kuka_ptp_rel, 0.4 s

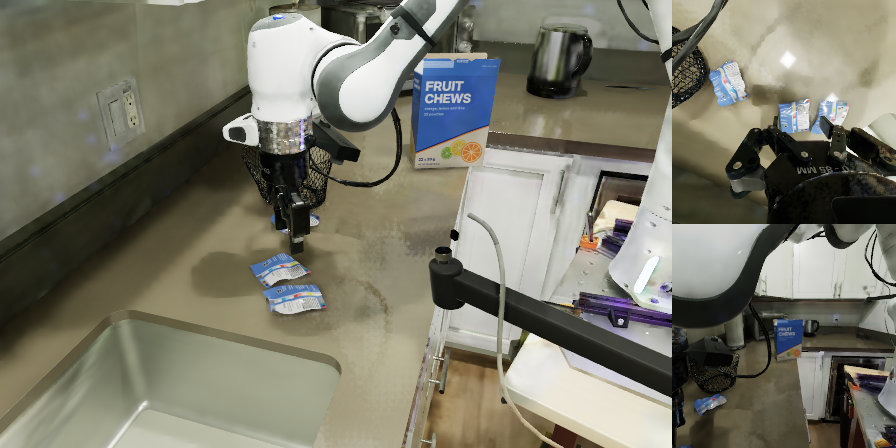R joints 11 29 27 -110 -18 136 -10, 507 367 64, 0 0 -100, -86 51 0, 74. Camera 5 924 540, 50 -69 -52, -81 -59 0

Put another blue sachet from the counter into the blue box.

PTP_REL {A1 -0.09, A2 -0.02, A3 0.15, A4 -0.09, A5 -0.13, A6 -0.02, A7 0.14}
GRIP(73.9)
